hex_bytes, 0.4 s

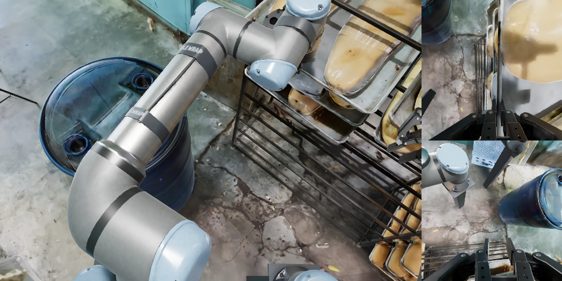R 391 556 228, -39 92 1, -71 -31 63, 31. L 244 651 516, 23 94 26, 62 -34 71, 8. Camera 1005, 1 91 42, 100 -1 0

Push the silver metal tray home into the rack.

800800800800800800A34805886839800800800FFF
